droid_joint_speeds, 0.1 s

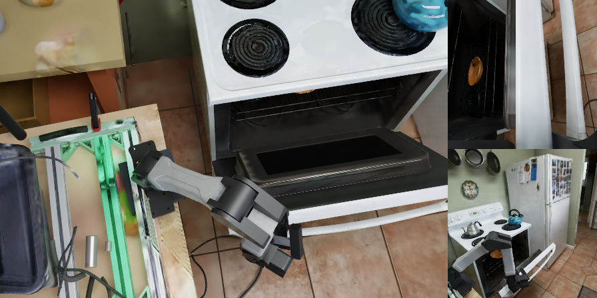R joints -51 147 59 3 -53 -25, 273 -138 -179, 64 47 -60, -13 -71 -69, 74. Camera 53 -413 1173, 12 34 -93, 95 -32 0

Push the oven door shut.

[0.44, -0.54, -0.40, 0.10, -0.05, 0.49, 0.00]
